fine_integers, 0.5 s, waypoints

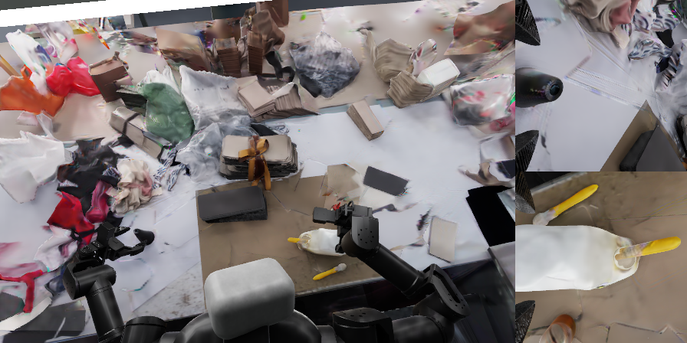R 353 -344 156, 0 0 -100, 98 -20 0, 92. L 416 466 76, 58 -40 -71, -57 -82 0, 92. Camera 57 -19 1247, 48 -2 -88, -4 -100 0
35340,-34411,15650,-24328,-19820,-34,9240,41581,46566,7633,25863,-8126,10642,9183

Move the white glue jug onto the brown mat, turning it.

35319,-34428,15655,-24325,-19823,-35,9200,46340,35105,17541,22599,-13351,10863,9236
